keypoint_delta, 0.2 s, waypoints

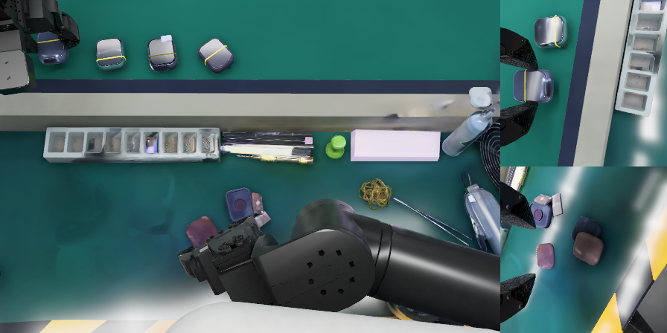R -52 804 139, -21 92 33, -87 -3 -49, 60. L -313 765 440, -4 99 16, -99 -1 -16, 44. Camera 864, 0 95 30, 100 0 0

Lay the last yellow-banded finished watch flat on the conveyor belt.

R486519503492495507504500504 L498522505512499499485499495
